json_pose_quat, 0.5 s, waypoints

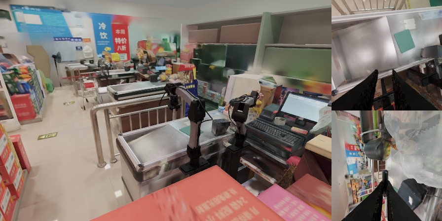R 202 -420 281, 85 -25 -47, -48 -1 -88, 9. L 322 195 322, 38 -28 -88, -29 -94 18, 32. Camera -743 891 836, 80 -47 -37, -50 -87 0
{"right": {"position": [0.202, -0.420, 0.281], "rotation": [0.278, -0.561, 0.647, -0.435], "gripper": 0.009}, "left": {"position": [0.322, 0.195, 0.322], "rotation": [0.120, 0.962, -0.122, 0.212], "gripper": 0.032}}

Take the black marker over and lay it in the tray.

{"right": {"position": [0.271, -0.366, 0.286], "rotation": [0.357, -0.638, 0.476, -0.488], "gripper": 0.000}, "left": {"position": [0.351, 0.038, 0.303], "rotation": [0.339, 0.865, -0.338, 0.150]}}
